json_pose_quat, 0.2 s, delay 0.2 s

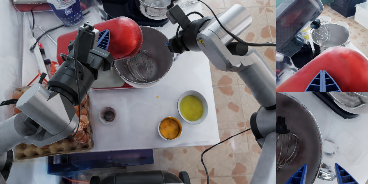R 539 -170 235, 38 25 -89, 55 -83 0, 41. L 498 49 396, 83 -42 -37, -46 -89 0, 0. Camera 188 -21 1005, 22 -1 -98, -7 -100 0
{"right": {"position": [0.539, -0.170, 0.235], "rotation": [0.068, -0.931, -0.279, -0.226], "gripper": 0.041}, "left": {"position": [0.498, 0.049, 0.396], "rotation": [0.131, 0.804, -0.196, 0.545], "gripper": 0.000}}

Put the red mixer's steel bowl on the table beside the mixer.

{"right": {"position": [0.544, -0.167, 0.225], "rotation": [0.068, -0.931, -0.279, -0.225], "gripper": 0.040}, "left": {"position": [0.495, 0.047, 0.390], "rotation": [0.134, 0.809, -0.198, 0.538]}}
